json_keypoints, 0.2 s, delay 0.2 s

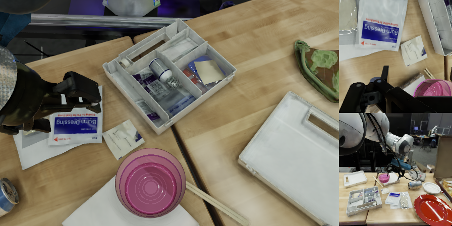R 530 -33 144, -23 27 -94, -24 92 32, 88. Camera 729 113 554, -45 2 -89, 0 100 2
{"arm": {"points": [557.0, -65.2, 256.5, 542.7, -82.9, 127.0, 517.2, 16.2, 161.1]}}

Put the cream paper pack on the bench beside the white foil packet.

{"arm": {"points": [558.3, -66.7, 254.3, 543.7, -83.8, 124.7, 518.1, 15.3, 159.6]}}
